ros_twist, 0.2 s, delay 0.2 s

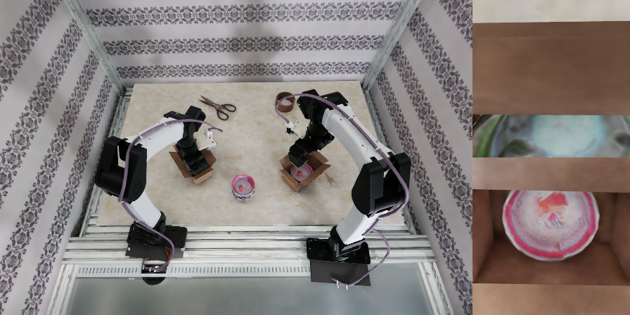R 277 -191 159, -1 -1 -100, 71 -71 0, 92. L 273 214 71, 4 -1 -100, -78 -62 -3, 80. Camera -193 -7 925, 50 6 -87, 9 -100 -2

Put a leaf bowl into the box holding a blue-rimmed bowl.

right_twist: {linear: {x: 0.000, y: 0.000, z: 0.000}, angular: {x: 0.00, y: 0.00, z: 0.00}}
right_gripper: {position: 0.093}
left_twist: {linear: {x: 0.000, y: 0.000, z: 0.000}, angular: {x: -0.04, y: 0.00, z: -0.02}}
left_gripper: {position: 0.066}
